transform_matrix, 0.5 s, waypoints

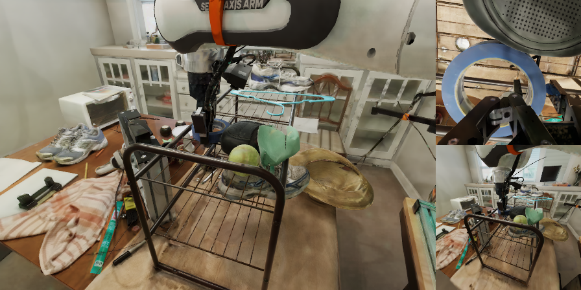R 662 140 332, -1 1 -100, -33 94 1, 38. Camera 378 535 602, 46 -72 -52, -85 -53 -1
matrix: -0.945 -0.327 -0.006 0.662 -0.327 0.945 0.008 0.140 0.003 0.010 -1.000 0.332; gripper: 0.038

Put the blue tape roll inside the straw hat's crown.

matrix: -0.946 -0.325 -0.001 0.662 -0.325 0.946 0.001 0.140 0.001 0.002 -1.000 0.354; gripper: 0.000
